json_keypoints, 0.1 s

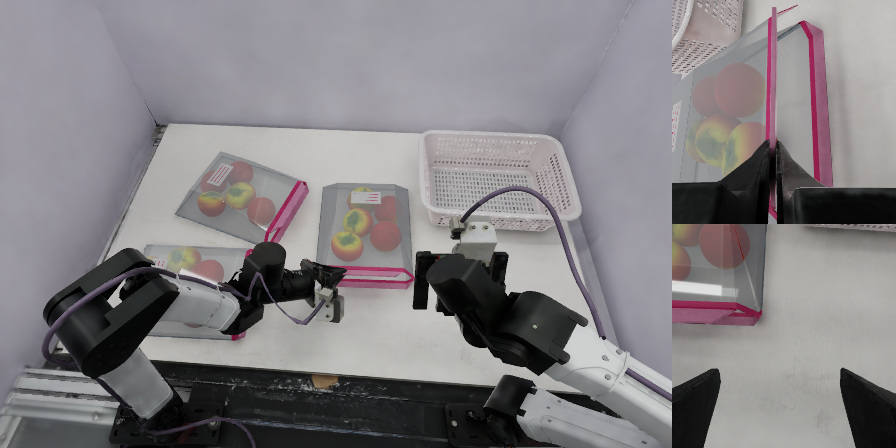R 202 -205 182, 82 0 -57, 0 -100 0, 88. L 273 -17 82, 28 -91 -31, -69 3 -72, 3. Camera -129 -27 838, 57 3 -82, 1 -100 -3
{"right": {"points": [103.3, -204.4, 250.8, 201.8, -150.9, 181.8, 201.4, -259.1, 182.2]}, "left": {"points": [239.9, 92.2, 119.5, 265.3, -16.5, 74.0, 281.4, -17.3, 90.8]}}

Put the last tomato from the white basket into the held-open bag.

{"right": {"points": [103.3, -204.4, 250.8, 201.8, -150.6, 181.8, 201.4, -259.4, 182.2]}, "left": {"points": [241.2, 93.5, 120.8, 268.7, -15.4, 77.4, 282.5, -15.8, 91.9]}}
